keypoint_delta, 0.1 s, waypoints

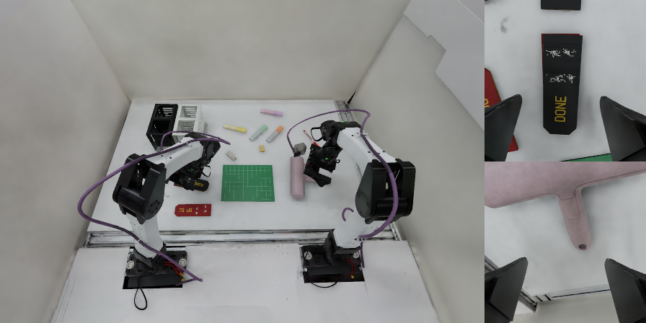R 317 765 410, -13 99 -1, 36 6 93, 88. L -208 793 410, -57 81 11, 22 2 98, 88. Camera 852, 0 85 52, 100 0 0

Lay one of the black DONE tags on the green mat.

R503496501455497536557503468 L499500500504502505500501496
